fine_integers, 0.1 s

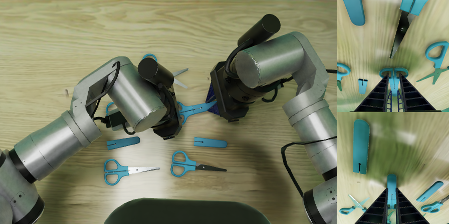R 377 -93 14, -7 25 -97, -97 -26 0, 17. L 358 -19 13, 6 -25 -97, 97 25 0, 23. Camera 137 -8 1136, 19 1 -98, 3 -100 0
37671,-9320,1355,-23510,18042,3108,1664,35753,-1933,1281,17942,23184,-2342,2298

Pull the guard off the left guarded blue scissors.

37697,-9293,1356,-23506,18052,3109,0,35746,-1917,1277,17787,23189,-2287,0
